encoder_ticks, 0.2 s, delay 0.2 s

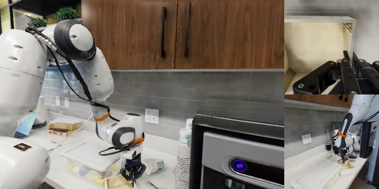R joints 17 18 -19 -144 15 160 110, 458 -41 49, -1 0 -100, 81 -59 0, 6. Camera -71 -420 562, 84 53 -12, 54 -84 2
2239,2257,1828,411,2213,3869,3304,6

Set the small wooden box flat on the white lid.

2228,2241,1809,414,2197,3850,3294,0
